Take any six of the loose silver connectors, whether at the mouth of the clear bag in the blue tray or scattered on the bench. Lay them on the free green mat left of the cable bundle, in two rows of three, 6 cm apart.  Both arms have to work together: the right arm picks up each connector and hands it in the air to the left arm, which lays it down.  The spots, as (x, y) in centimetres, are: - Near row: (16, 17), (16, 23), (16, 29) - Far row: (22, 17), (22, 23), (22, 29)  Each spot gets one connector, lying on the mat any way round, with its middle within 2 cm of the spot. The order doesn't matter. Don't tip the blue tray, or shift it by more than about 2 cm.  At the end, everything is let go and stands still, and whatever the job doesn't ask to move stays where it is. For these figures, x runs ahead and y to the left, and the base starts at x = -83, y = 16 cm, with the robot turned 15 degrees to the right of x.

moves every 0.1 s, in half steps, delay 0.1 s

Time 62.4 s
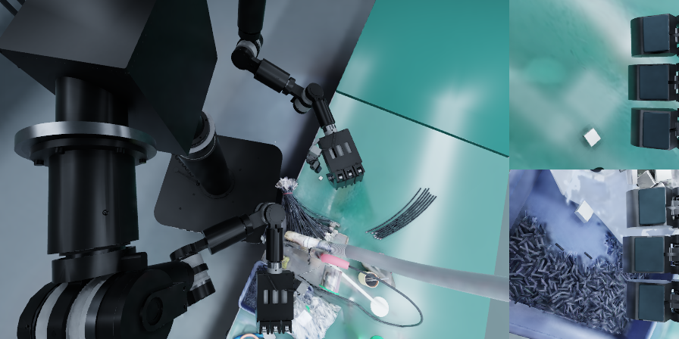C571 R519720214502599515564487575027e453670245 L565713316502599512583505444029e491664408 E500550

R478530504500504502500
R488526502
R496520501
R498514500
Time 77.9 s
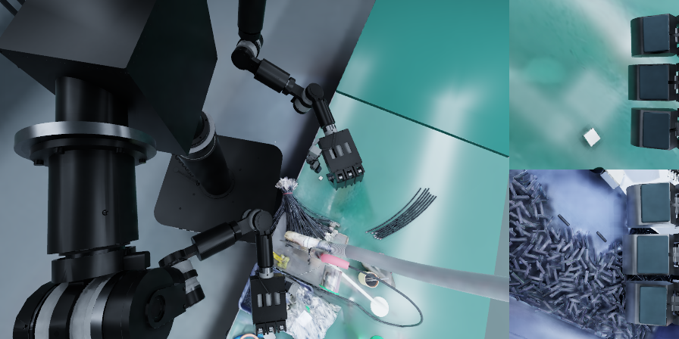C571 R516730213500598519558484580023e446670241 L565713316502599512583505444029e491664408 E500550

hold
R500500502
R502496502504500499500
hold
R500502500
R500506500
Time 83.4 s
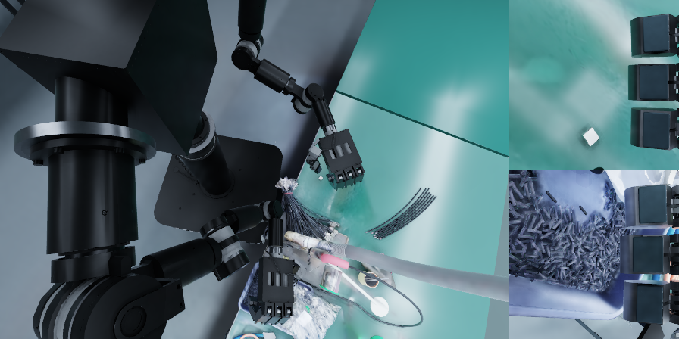C571 R512725211471594480563534570023e474661261 L565713316502599512582505444029e492664408 E500550

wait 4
R500500500
R498500500
R500500498498488500500
R501500496498478498500
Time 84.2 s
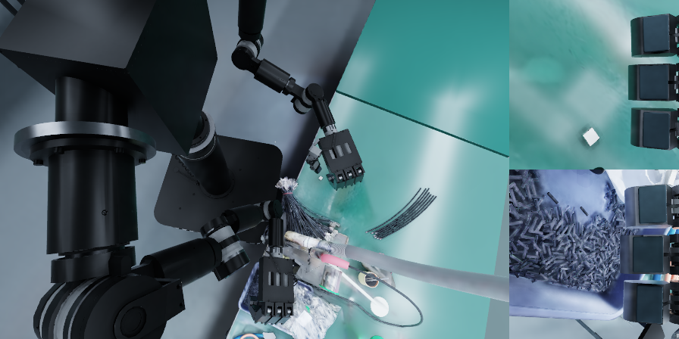C571 R513725212472594480562534571023e471662260 L565713316502599512583505444029e492664408 E500550

R503502493500462498500
R502502491500446500500
R502500491498442500500
R504500491498444500500
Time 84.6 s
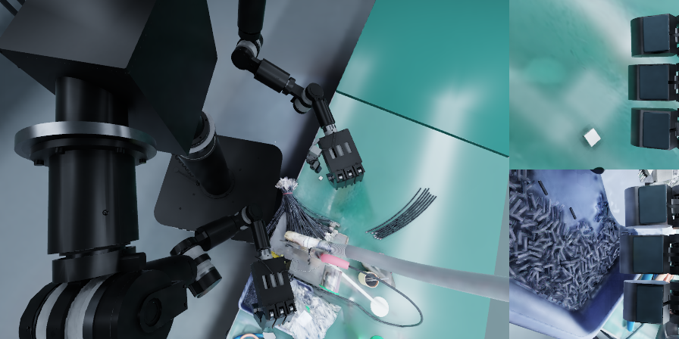C571 R515725211481594472537533587023e451670246 L565713316502599512583505444029e491664408 E500550

R505500493500444500500
R505500493498444500500
R503500495498442500500
R504500497498442502500
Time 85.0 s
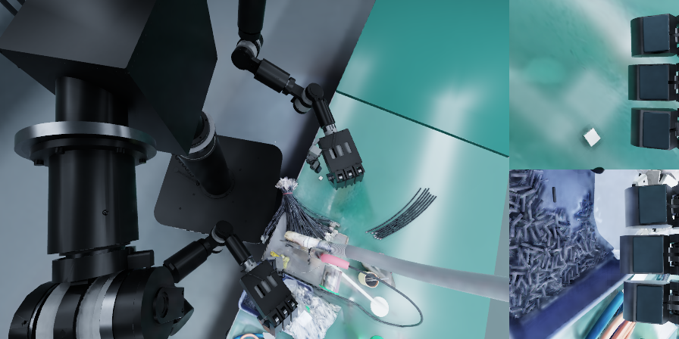C571 R517725210497594466492534594023e432669220 L565713316502599512583505444029e491664408 E500550

R505500497498444502500
R506500499498444500500
R504498499498442500500
R504498499498442500500
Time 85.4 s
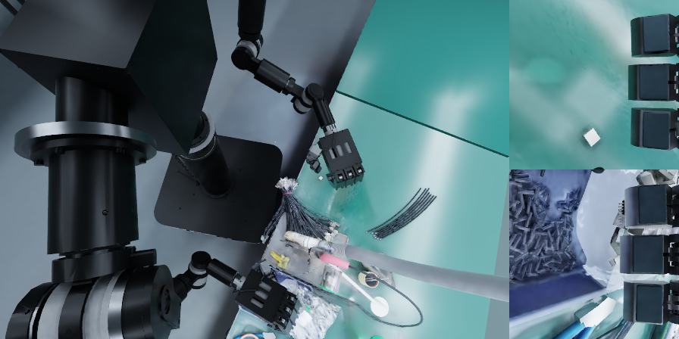C571 R519726210512594468453533582023e426661197 L565713316502599512583505444029e492664408 E500550

R502498502496448501500e498452423
R502498502496450501500e499456437
R500492502498468500500
R500486498496488499500
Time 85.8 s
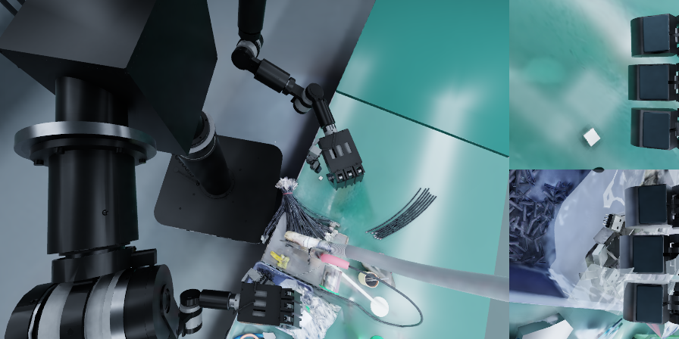C571 R520725211521594473430534563023e426653183 L565713316502599512583505444029e492664408 E500550

R499476504500498500500
R498470502502504502500
R498478502508524500500e473510526
R498490502515542501500e466534560
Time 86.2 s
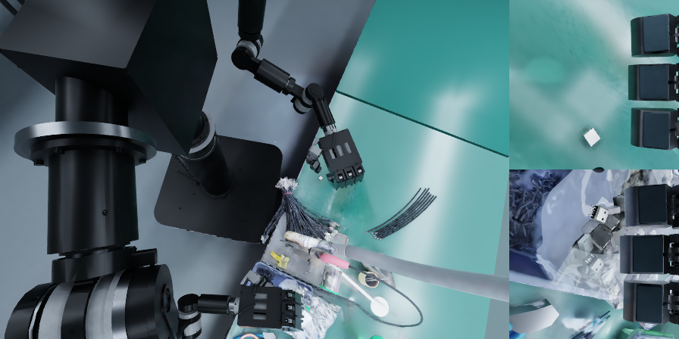C571 R520720211521594473431533564023e425651181 L565713316502599512583505444029e492664408 E500550

R497498507519550502500
R497500507521554502500
R500498508521554502500
R500498508521554502500
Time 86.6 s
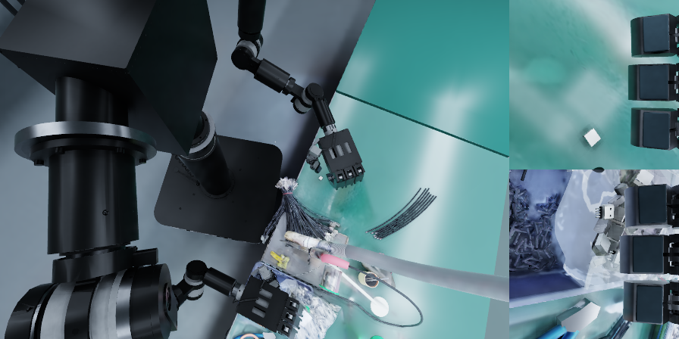C571 R519720211510597479460523589023e421659198 L565713316502599512583505444029e491664408 E500550

R499498506520554500500
R500498508518554500500
R501498506519554502500
R502498508521554502500
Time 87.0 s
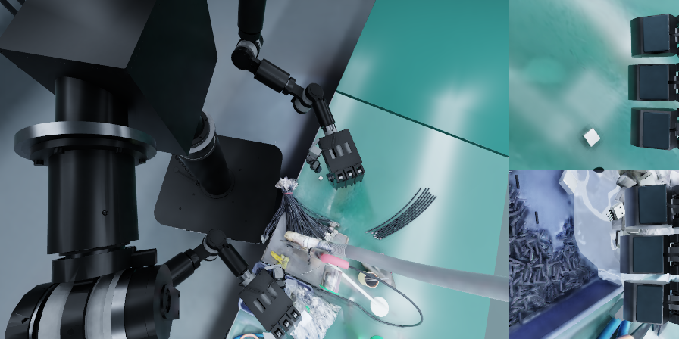C571 R519719212503600491499509600023e425667219 L565713316502599512583505444029e492664408 E500550

R499498506518554500500
R501496506518554500500
R501496506519554502505
R501498506519554502505
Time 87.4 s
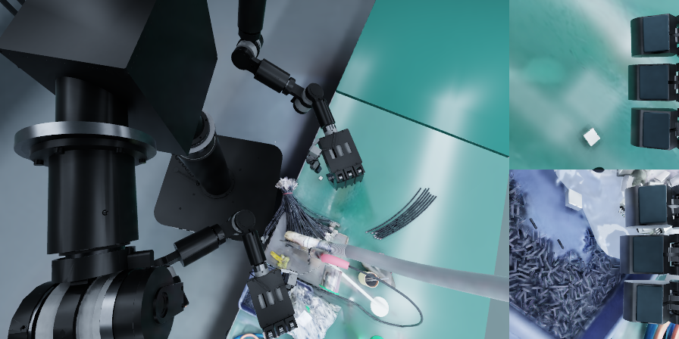C571 R519719212500600506544494590027e439670240 L565713316502599512583505444029e492664408 E500550

R503496504515542501500
R503496504510530500500
R500498502506516499500
hold
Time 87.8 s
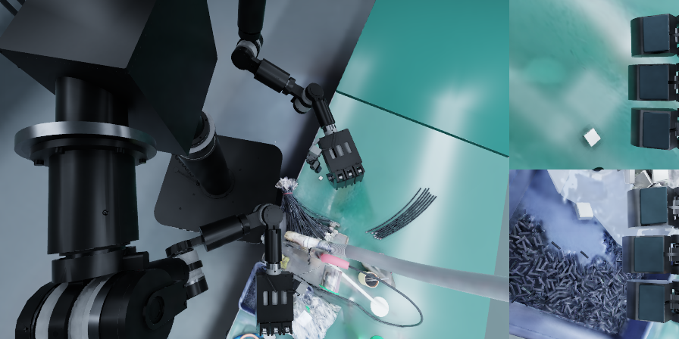C571 R520719213502599514564488576027e450669248 L565713316502599512583505444029e491664408 E500550

hold
hold
R494500499493502506500
R487500499486502513500
R477500499476506523500
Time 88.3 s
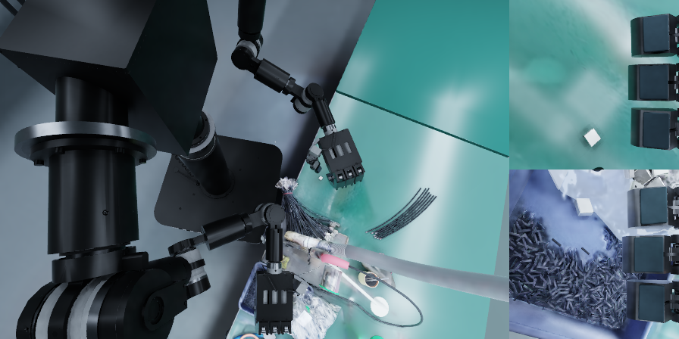C571 R519719213499599511565492576027e453668250 L565713316502599512583505444029e491664408 E500550

R469500500467508529500
R472500502465508530500
R471504500465508530500
R484510501479504519500
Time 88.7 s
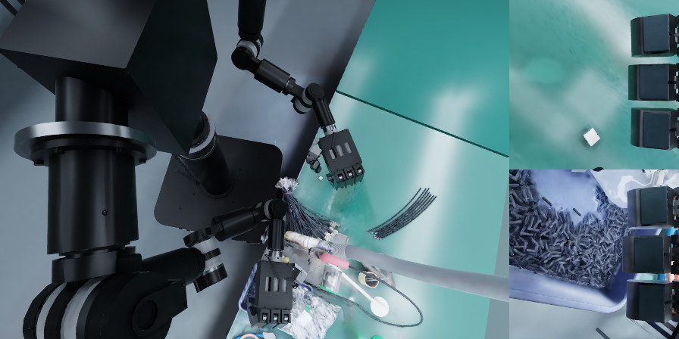C571 R512720212477597488567525570027e463665256 L565713316502599512583505444029e492664408 E500550

R492518502492502510500
R498520502
R500518502
R500510502
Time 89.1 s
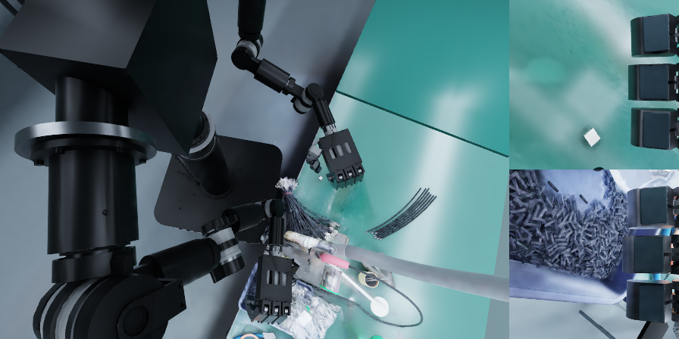C571 R511724212471594481566534567027e475660262 L565713316502599512583505444029e491664408 E500550

R500506502
hold
hold
hold
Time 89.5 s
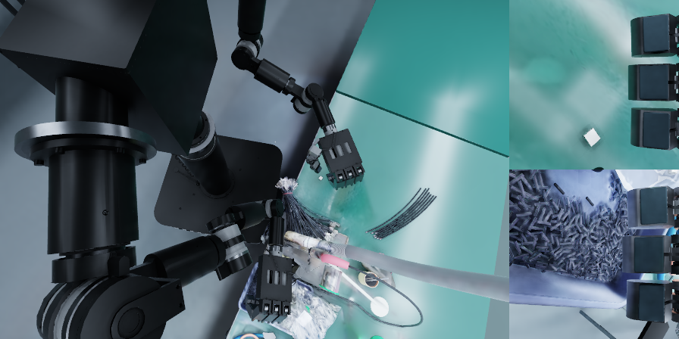C571 R511725213470594481566534567027e478658263 L565713316502599512583505444029e491664408 E500550

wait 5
R500502500
hold
R503502495500484500500
R505502493500468498500
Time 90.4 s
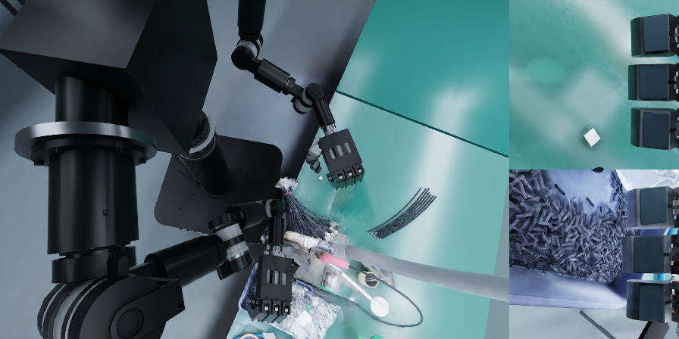C571 R511725213471594481565534568027e475659262 L565713316502599512583505444029e491664408 E500550

R506502489499454496500
R505502487498446500500
R503502487498442500500
R506504489500442500500
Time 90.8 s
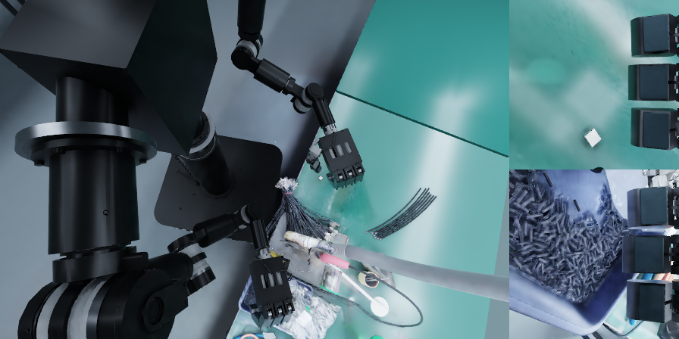C571 R513725211481594472537533587027e449669248 L565713316502599512583505444029e491664408 E500550

R508504490498444500500
R508504490498444500500
R509504492498444502500
R509504492498444502500
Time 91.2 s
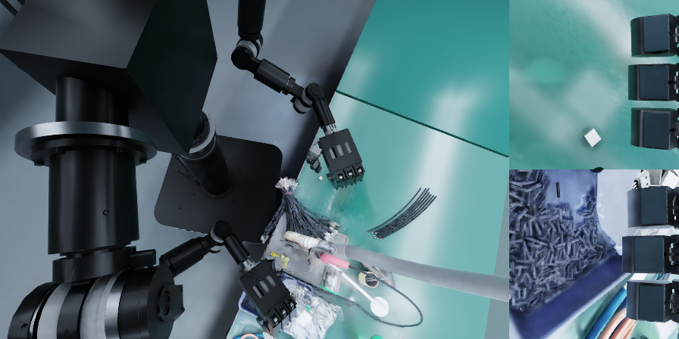C571 R516725210496594466493534594027e428668224 L565713316502599512583505444029e491664408 E500550

R509504492500444500500
R509504492498444500500
R509502494496444501500
R511502494498444500500
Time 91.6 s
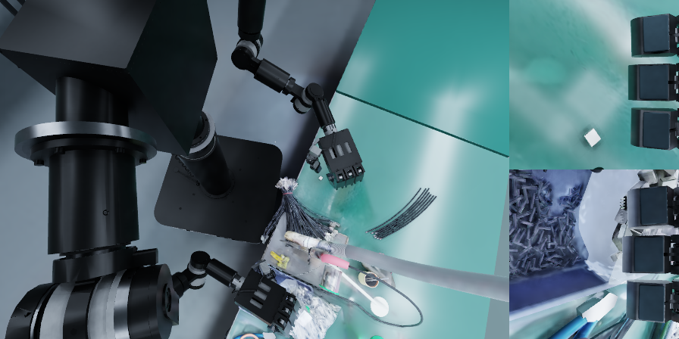C571 R518725210511594468454534582027e422660200 L565713316502599512583505444029e491664408 E500550

R509502494498448500500
R507502493496452501500
R507496493496470501500
R506490491498490500500
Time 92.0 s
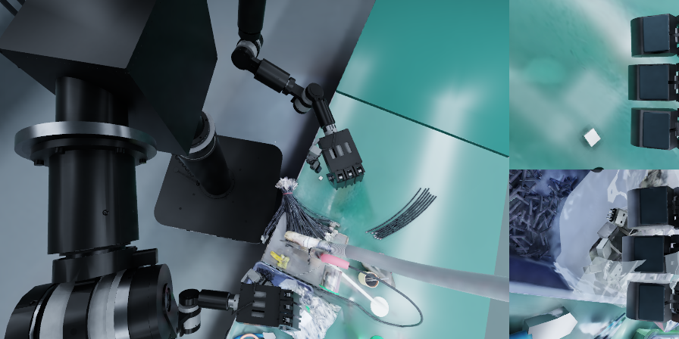C571 R519725211521594473430534563027e424652184 L565713316502599512583505444029e491664408 E500550

R503480495500500500500
R501474496502506500500
R503484495508524500500
R504494497513542501500
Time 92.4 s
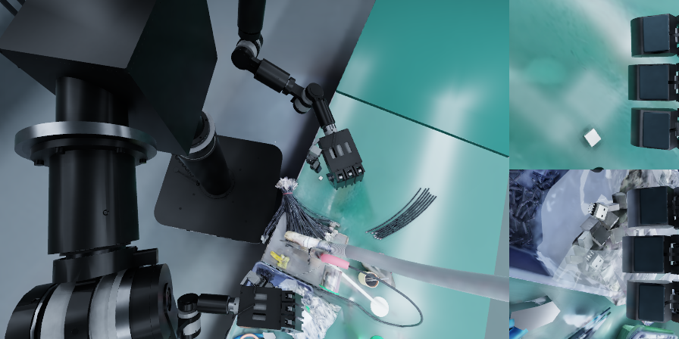C571 R520720210520594473432533565027e423651182 L565713316502599512583505444029e491664408 E500550

R500500502519550502500
R500502502521554502500
R500504502521554502500
R500504502521554502500
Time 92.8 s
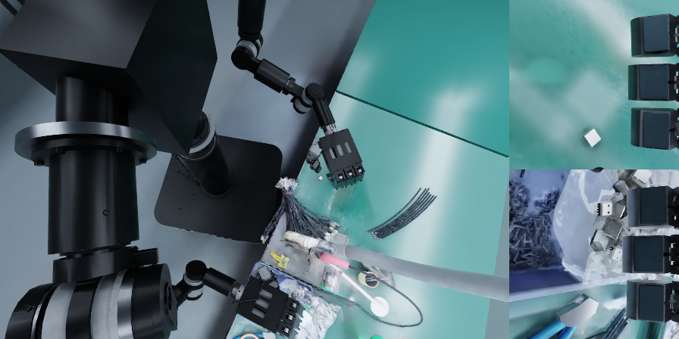C571 R519719210509597479460523589027e420659198 L565713316502599512583505444029e491664408 E500550

R501504504521554502500
R503504505520554500500
R503504505518554500500
R503502504519554502500
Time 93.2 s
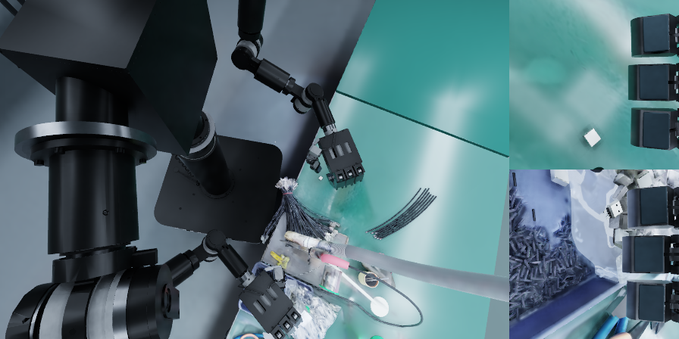C571 R519719211502600491499509600027e424666219 L565713316502599512583505444029e491664408 E500550

R503502505521554502500
R503502505518554500500
R503502505518556500500
R503502505518554500500
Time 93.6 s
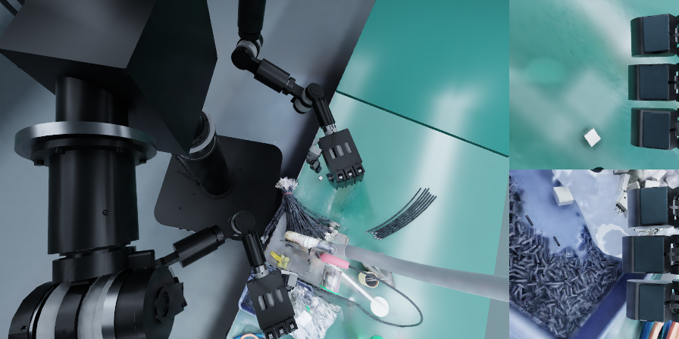C571 R519719211500600505539496592027e436670238 L565713316502599512583505444029e491664408 E500550

R503500505516542501500
R503500504512532500500
R503502504506516499500
hold
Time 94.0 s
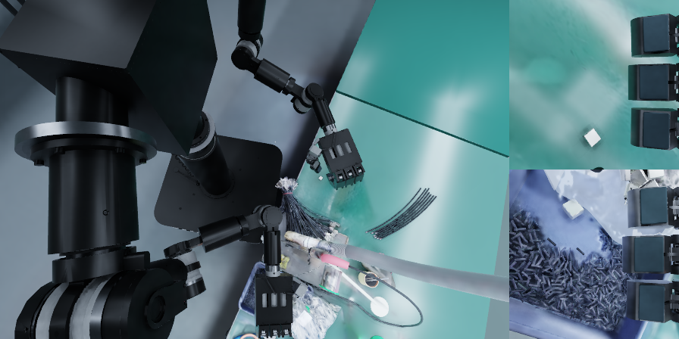C571 R519718212502599515563488577027e449669248 L565713316502599512583505444029e491664408 E500550

hold
hold
R496504499493502507500
R488504500486504513500
R478502504474506522500
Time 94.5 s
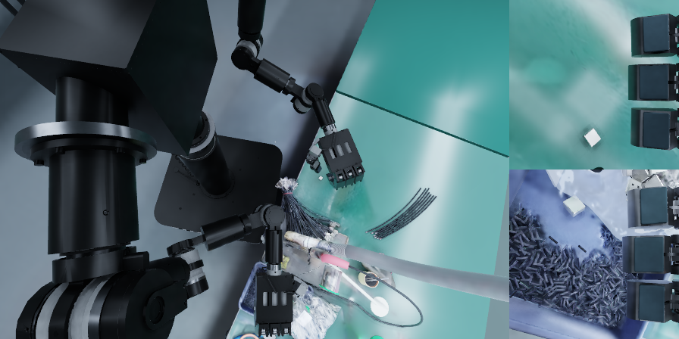C571 R518719212498599512565492576027e452669250 L565713316502599512583505444029e491664408 E500550

R471504506465508530500
R473504506465508530500
R473504506467508529500
R482512504477506519500
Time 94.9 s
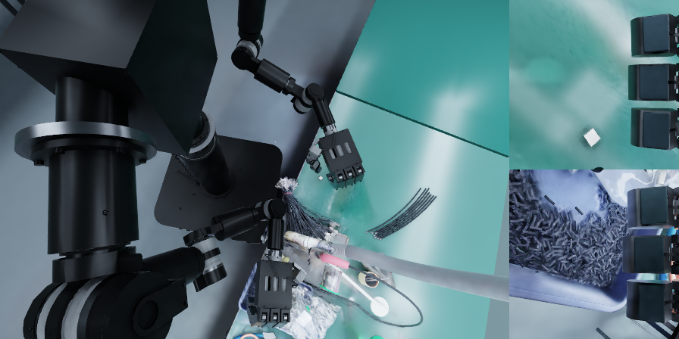C571 R512721213477597488567525570027e464665257 L565713316502599512583505444029e491664408 E500550

R495520503489502508500
R501520504
R500516502
R500510502
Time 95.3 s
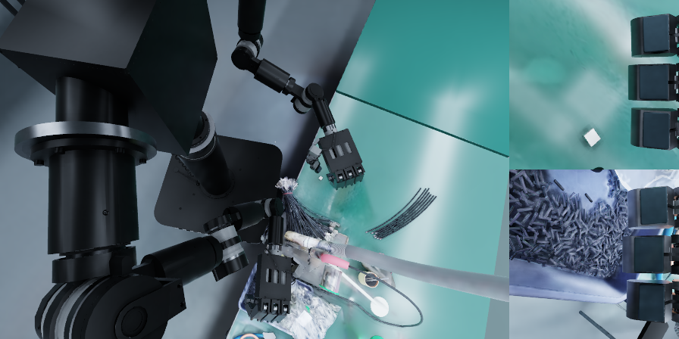C571 R510724213471594481566534566027e477659263 L565713316502599512583505444029e491664408 E500550

R498506500e535478511
R500504500e526482507
Re515488511
Re506494511
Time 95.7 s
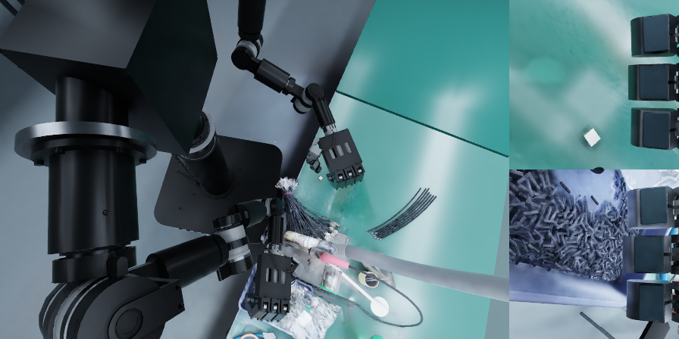C571 R510725213471594481567534566027e482655264 L565713316502599512583505444029e491664408 E500550

hold
hold
hold
hold
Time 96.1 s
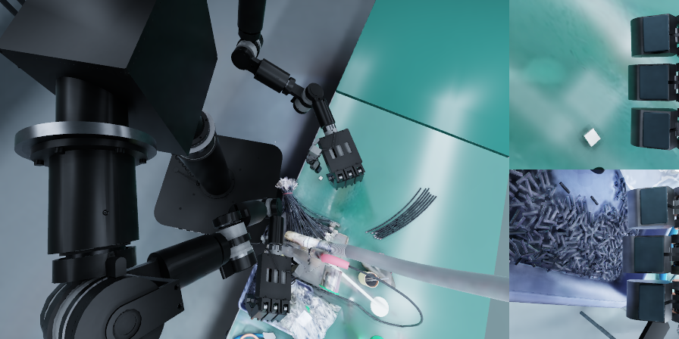C571 R510725213471594481566534566027e482655265 L565713316502599512583505444029e491664408 E500550

hold
hold
hold
R501500496500490500500
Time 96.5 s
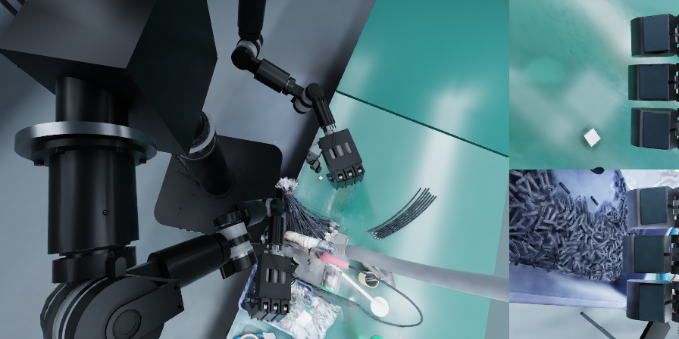C571 R510725213471594481567534566027e479656264 L565713316502599512583505444029e491663408 E500550

R504500491500480500500
R503502487500472498500e432504479 Le505470497
R507502486500466500500e429500472 Le505470497
R505496487500464502500e408520452 L498496498
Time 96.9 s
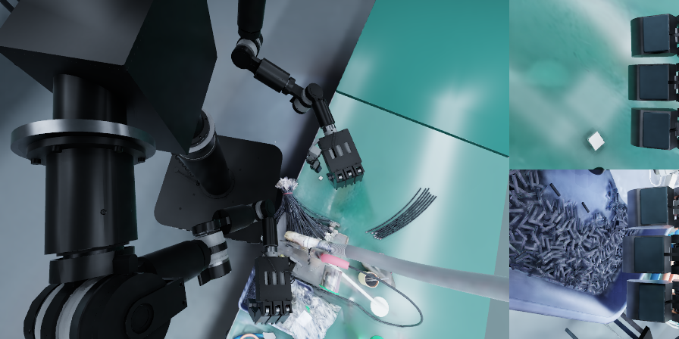C571 R512725211475594475552534578027e463662258 L565714317501599513583506444029e492662407 E500550

R507500486500464500500
R501502485500466500500 L500508502
R500502488500466500500 L500508500
R500502490500466500500 L500506500
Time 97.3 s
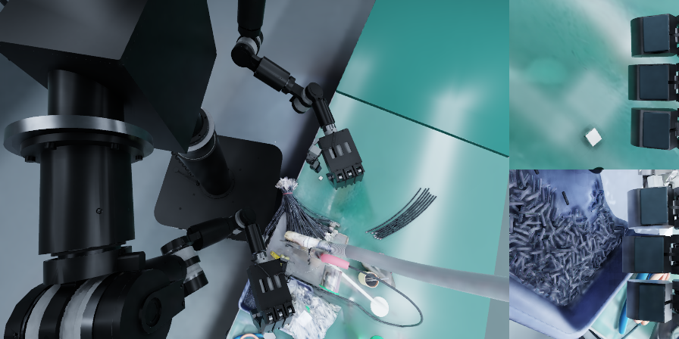C571 R513726209482594471533533588027e446666248 L565713316502599512583505444029e492660407 E500550

R498504488498466502500
R498506490498466502500
R498508492500464500500
R499506494500464500500
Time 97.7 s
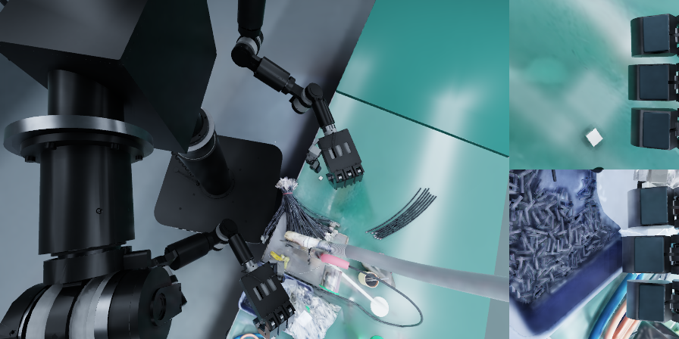C571 R514726207490594467509534594027e433666235 L565714316502599512583505444029e492660407 E500550

R496504493498466502500
R498502498498466502500
R499502504500466500500
R499502506500466500500
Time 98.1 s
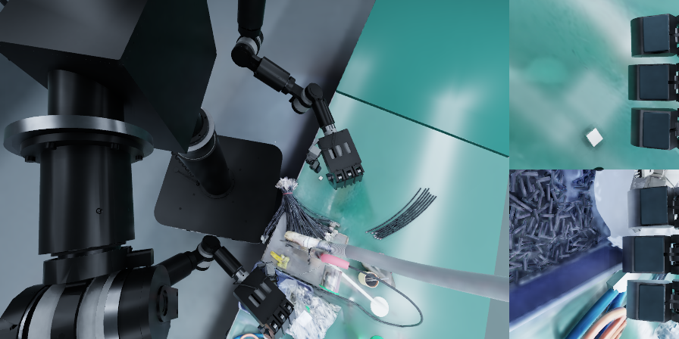C571 R514726206500594465484534593027e423663221 L565714316502599512583505444029e492660407 E500550

R499502506498466502500
R501502506498466502500
R504502507500466500500
R507502505500470500500
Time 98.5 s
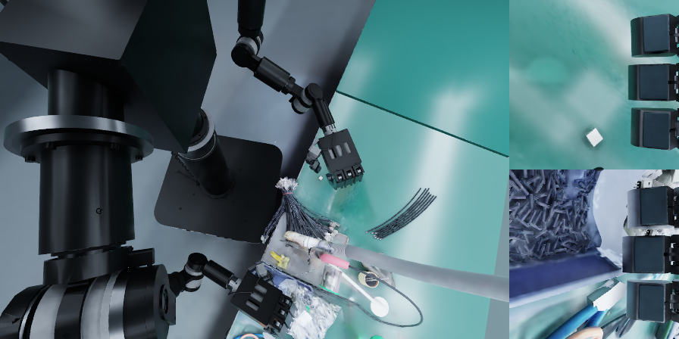C571 R515726208510594467459534584027e420659206 L565714316502599512583505444029e492660407 E500550

R509502502498474502500
R509504502498478502500
R506502501500488500500
R504502501500488500500
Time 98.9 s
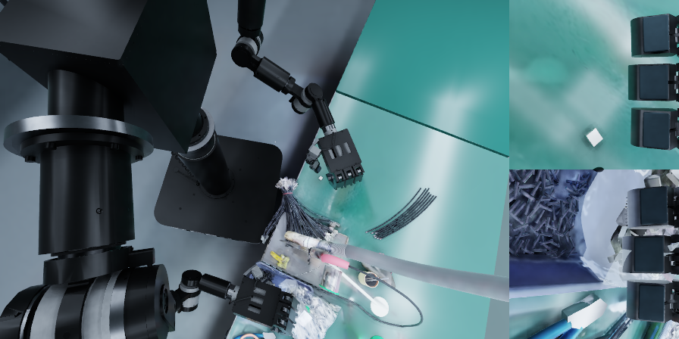C571 R517726209514594468446534577027e420656198 L565714316502599512583505444029e492660407 E500550

R505502503500484500500
R507502503498486500500
R507502503498486502500
R504502501500490502500
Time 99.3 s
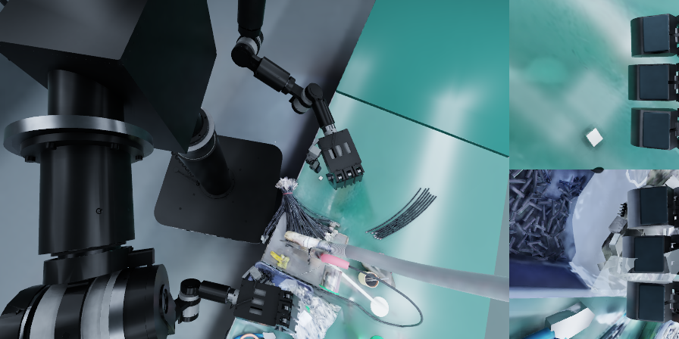C571 R518726210518594470439535571027e421654194 L565714316502599512583505444029e492660407 E500550

R502502500500490500500
R502502502500490500500
R504502501500490500500
R504502501500490500500
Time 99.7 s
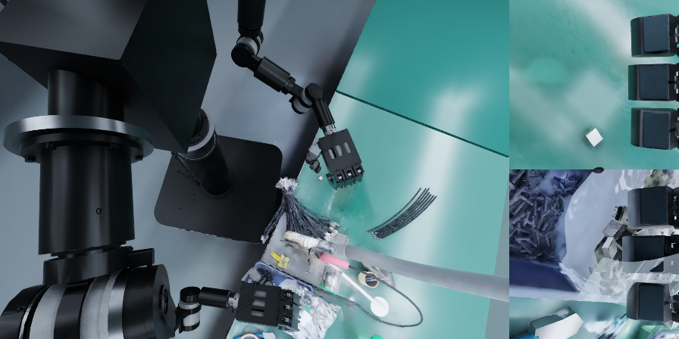C571 R519726211521594472433535565027e423653190 L565714316502599512583505444029e492660407 E500550

R502502502498492502500
R502502502498492502500
R504502501500490500500
hold
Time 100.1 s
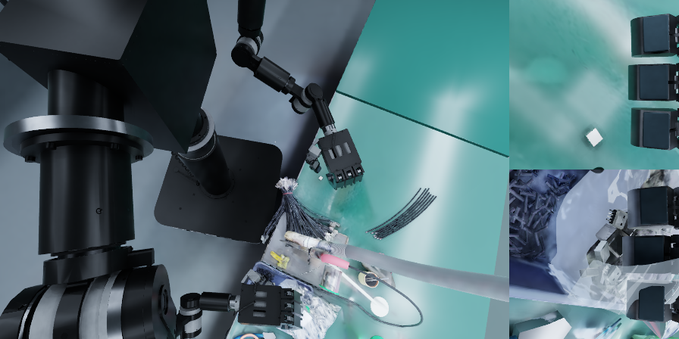C571 R520726211522594473429535561027e424652188 L565714316502599512583505444029e492660407 E500550

R502502500500494500500
R502502502500492502500
R502502500498492502500
R502502502500490500500
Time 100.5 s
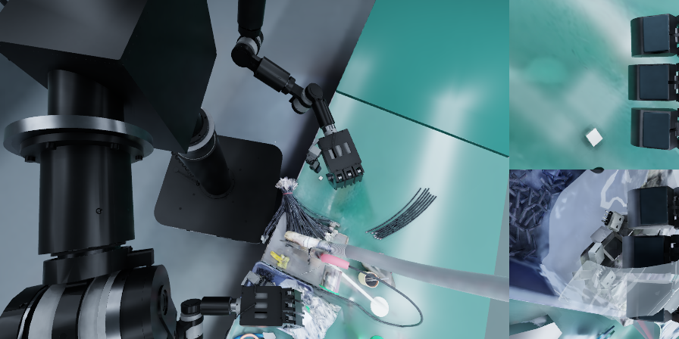C571 R521726212523594474425534557027e426651185 L565714316502599512583505444029e492660407 E500550

R504502501500490500500
hold
hold
hold
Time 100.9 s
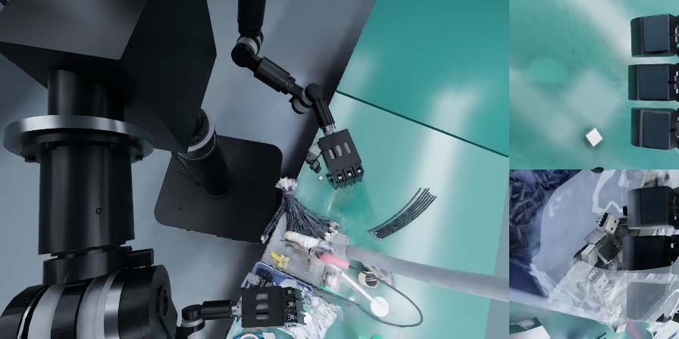C571 R521726212525594476422534553027e427650184 L565714316502599512583505444029e492660407 E500550

hold
R500500500
hold
hold
hold
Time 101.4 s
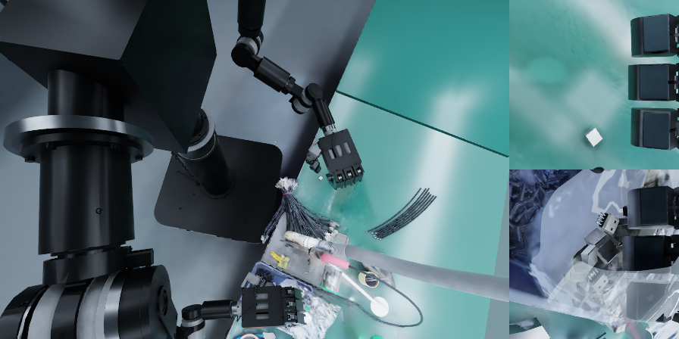C571 R521726212525594475422534553027e427650183 L565714316502599512583505444029e492660407 E500550

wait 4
R500494500
R500488500
R500478500502504500500
R500472500502508500500
R498480500508524500500
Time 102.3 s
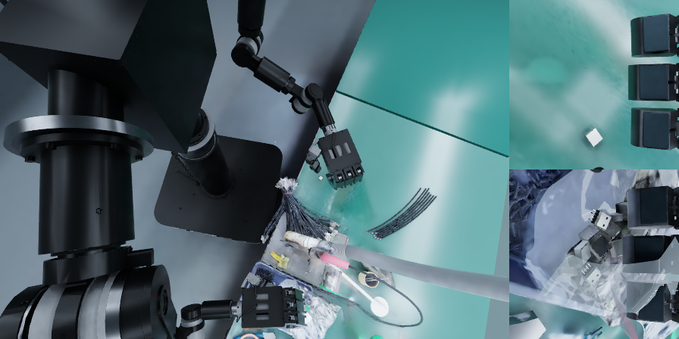C571 R521723212524594475424534555027e425649184 L565714316502599512583505444029e492660407 E500550

R498490500515540503500
R496496503517548503500
R497498505517550503500
R497498507519550502500
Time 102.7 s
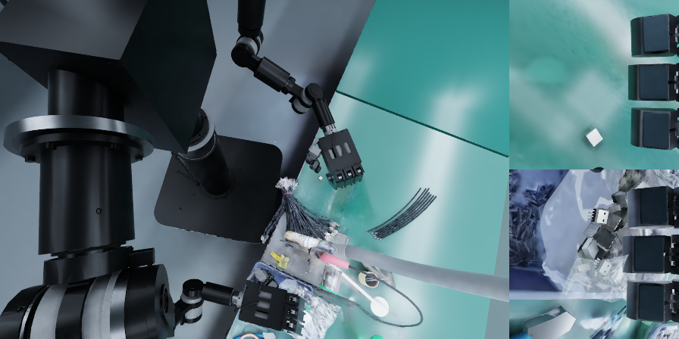C571 R521721211515596477443527577027e421653193 L565714316502599512583505444029e492660407 E500550

R497496505519550502500
R499496504519550502500
R499498506519550502500
R499498506517550503500
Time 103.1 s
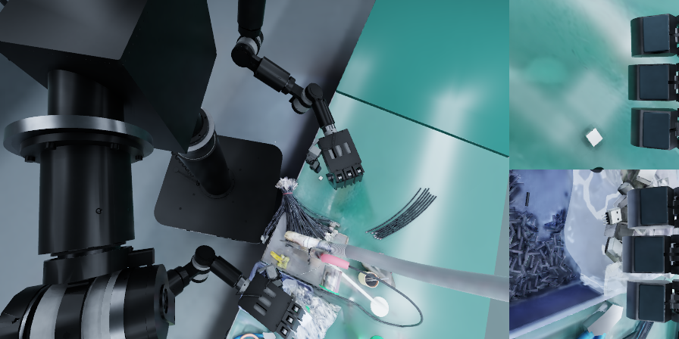C571 R520721212506599486476515596027e420660211 L565714316502599512583505444029e492660407 E500550

R499496506516550501500
R499496506518552500500
R499496506519552502500
R501496506517550503500
